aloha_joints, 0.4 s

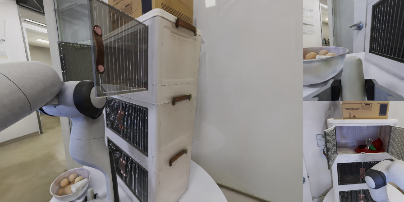R joints 12 70 -8 -131 146 78 -142, 401 134 47, 73 66 -17, 68 -74 2, 33. Camera 82 -322 629, 90 40 -20, 41 -91 1
[0.211, 1.219, -0.137, -2.295, 2.540, 1.370, -2.482, 0.43]

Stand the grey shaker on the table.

[0.209, 1.246, -0.133, -2.270, 2.516, 1.366, -2.471, 0.18]
